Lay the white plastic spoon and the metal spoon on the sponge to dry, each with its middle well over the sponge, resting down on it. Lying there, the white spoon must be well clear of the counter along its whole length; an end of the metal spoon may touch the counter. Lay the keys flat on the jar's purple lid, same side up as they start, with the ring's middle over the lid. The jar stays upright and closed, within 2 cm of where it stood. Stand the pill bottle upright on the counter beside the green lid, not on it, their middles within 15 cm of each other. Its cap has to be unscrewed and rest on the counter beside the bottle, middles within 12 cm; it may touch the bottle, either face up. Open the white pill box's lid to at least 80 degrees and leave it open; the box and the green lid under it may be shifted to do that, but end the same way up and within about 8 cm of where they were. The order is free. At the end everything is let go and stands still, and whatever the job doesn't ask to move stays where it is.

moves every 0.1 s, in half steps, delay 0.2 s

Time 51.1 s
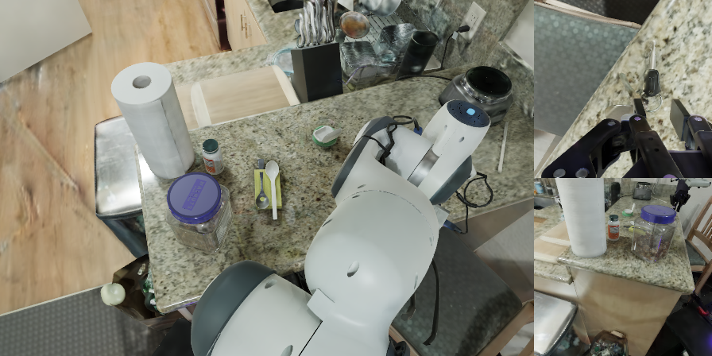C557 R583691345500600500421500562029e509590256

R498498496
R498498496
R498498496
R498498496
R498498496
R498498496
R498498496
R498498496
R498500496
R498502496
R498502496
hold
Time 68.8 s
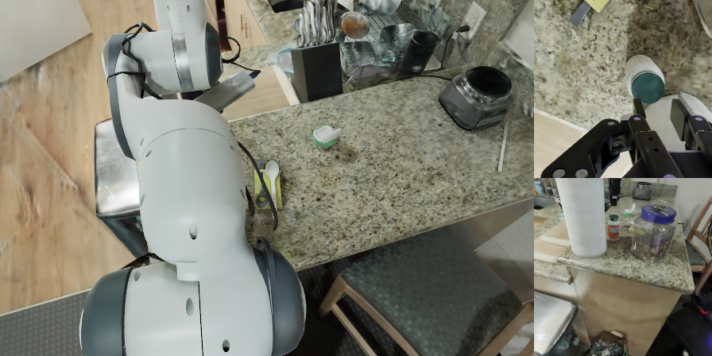C557 R467664386500600499428500431030e485593267

hold
hold
hold
hold
hold
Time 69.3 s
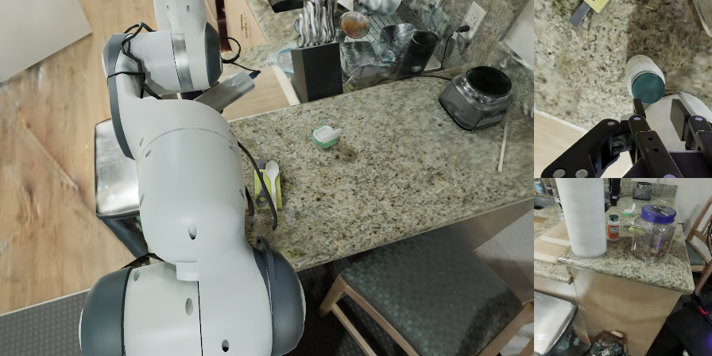C557 R467664386500600499427500431030e485593267

R501520498502500501534
R501540498502500501534
R501538498502500501532
R500548500502500501522
R499550502503500502513
R499548502
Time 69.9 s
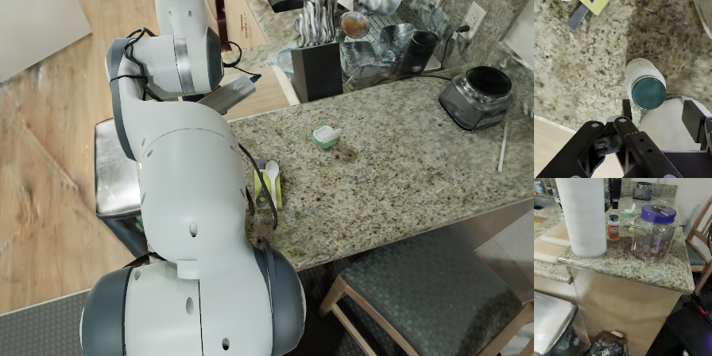C557 R467668385501600498427499432060e486593267

R499538502
R500532500
R499528502
R499528502
R499528502
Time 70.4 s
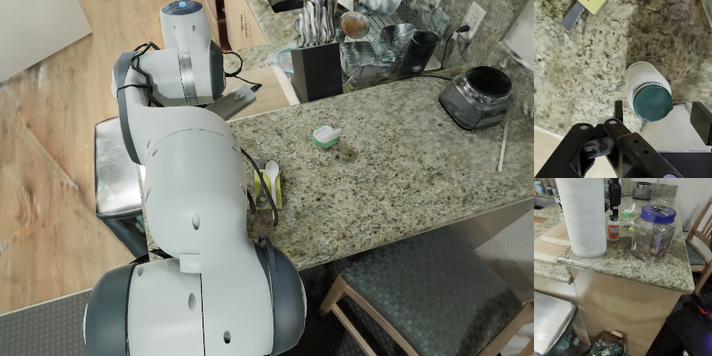C557 R467674385500600498427499431064e486593268

R499530502
R499530502
R501524503
R501518503
R501514503
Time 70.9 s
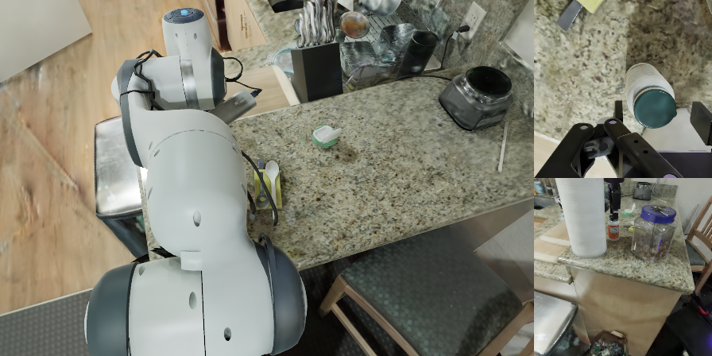C557 R467677385500600498427499431064e486593268

R501510503
R499510502
R501508498
R502504497
R503498495
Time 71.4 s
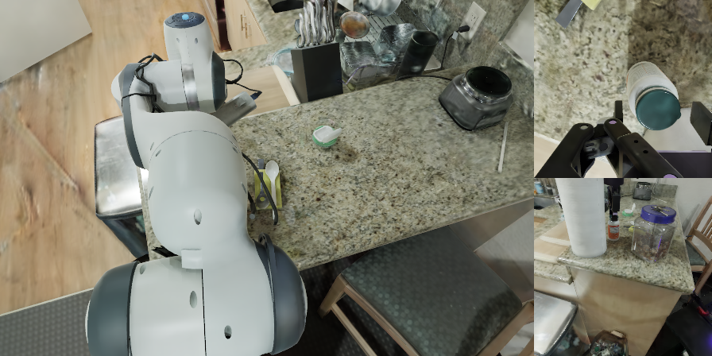C557 R467679386500600499427499431064e486594268

R503494495
R501492494
R499494495
R498496496
hold
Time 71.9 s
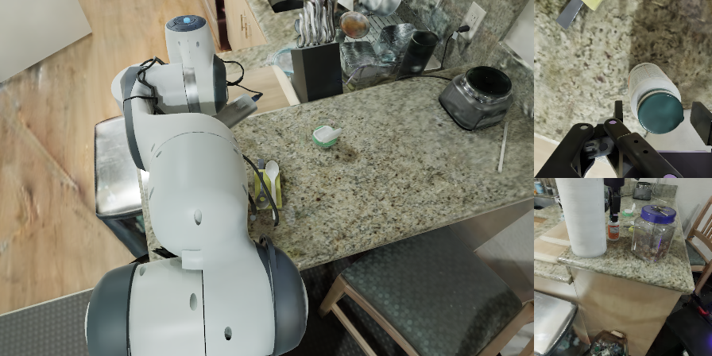C557 R467679385500600500427500432064e486593268

hold
hold
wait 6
R499502502500500500460
R496502502500500500460
R496502502500500500460
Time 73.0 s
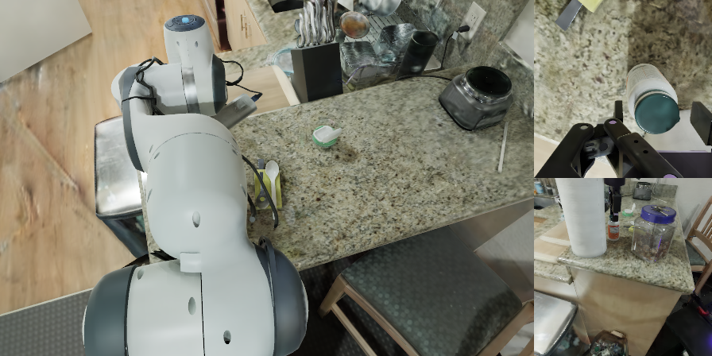C557 R467679385500600500427500431062e486593267

R497502501500500500460
R499502502500500500460
R499502502500500500460
R499470502500506500460
R499438502500512500460
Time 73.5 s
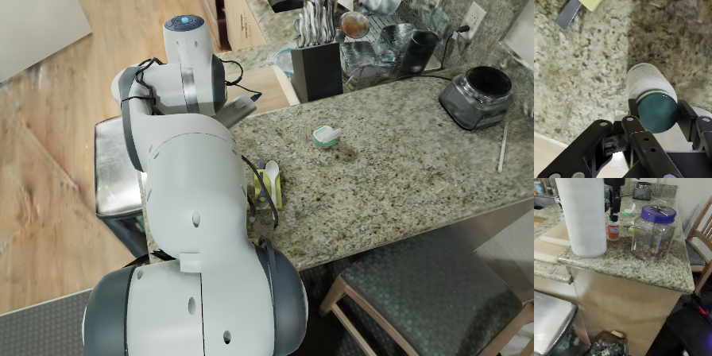C557 R467679385500600500427500431040e486593267

R509412501498526499490
R521394496497538501490
R545400492497542501490
R567414489497544501490
R573436488496538500490
